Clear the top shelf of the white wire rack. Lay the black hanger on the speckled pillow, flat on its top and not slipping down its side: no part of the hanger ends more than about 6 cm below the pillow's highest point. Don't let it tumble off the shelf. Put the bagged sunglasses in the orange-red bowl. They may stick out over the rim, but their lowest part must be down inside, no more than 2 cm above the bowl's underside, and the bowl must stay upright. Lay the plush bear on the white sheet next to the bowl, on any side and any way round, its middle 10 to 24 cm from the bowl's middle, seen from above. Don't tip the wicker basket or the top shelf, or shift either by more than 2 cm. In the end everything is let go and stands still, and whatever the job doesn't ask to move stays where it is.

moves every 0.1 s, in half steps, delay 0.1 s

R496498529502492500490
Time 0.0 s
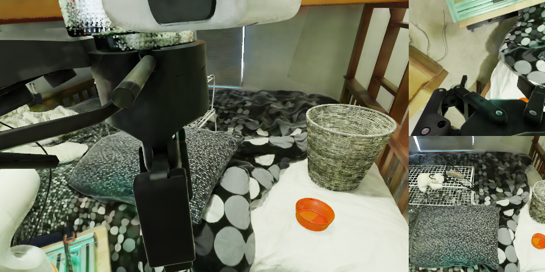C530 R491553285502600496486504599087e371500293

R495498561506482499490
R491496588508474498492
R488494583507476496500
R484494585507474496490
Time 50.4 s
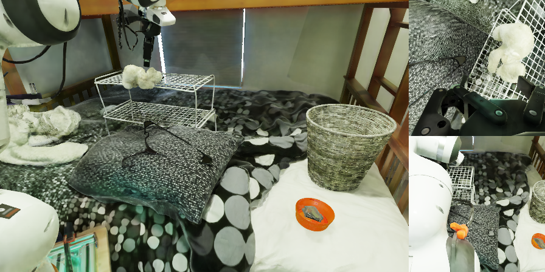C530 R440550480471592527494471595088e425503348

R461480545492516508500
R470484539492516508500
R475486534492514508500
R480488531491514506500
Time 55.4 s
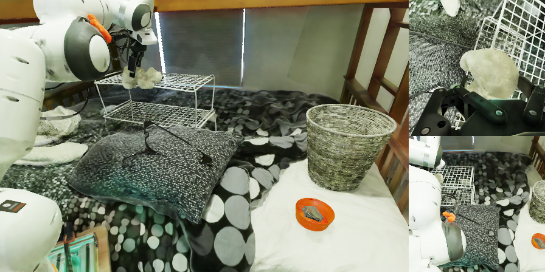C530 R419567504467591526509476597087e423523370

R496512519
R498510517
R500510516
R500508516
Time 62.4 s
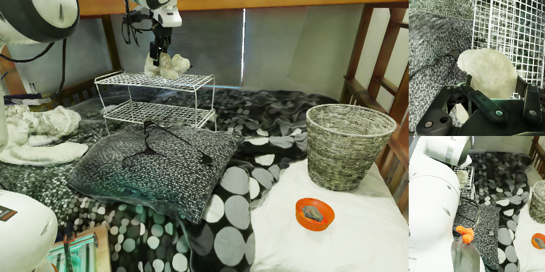C530 R455550479477591535531473591073e427501345

R568516428500522500490
R552514437500518502490
R553516435498518502490
R555518435498520502490
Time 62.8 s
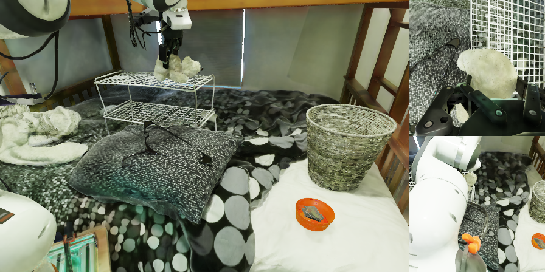C530 R466552473480591537539473588073e427498340

R565522432498522502490
R549518442498518502490
R550522440500518502490
R552524439500520502490
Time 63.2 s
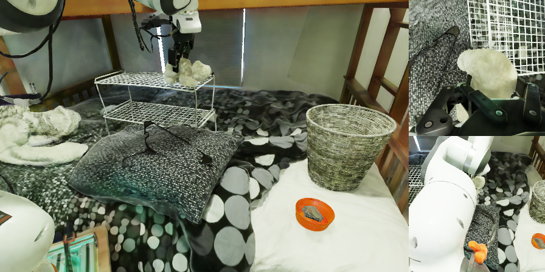C530 R476554466483591538546473585073e428497336

R560528436500522502490
R545522443498518502490
R546524441498518502490
R551524442500520502490
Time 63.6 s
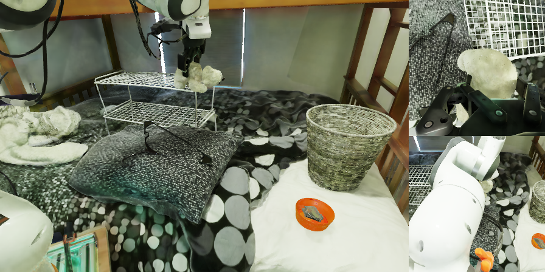C530 R486557460487591540552472581073e429496334

R560530438500522502490
R545524445500518502490
R547528443500518502490
R547528443500518502490
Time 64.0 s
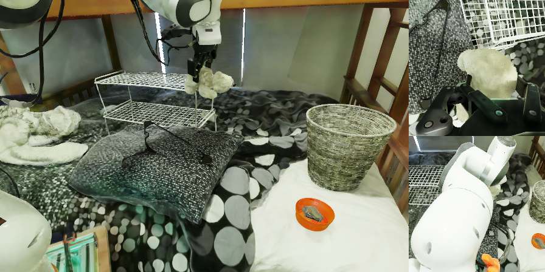C530 R496561455491591541559472576073e430495332

R556532438500520502490
R542526448500518502490
R546530447500518502490
R548532446500518502490
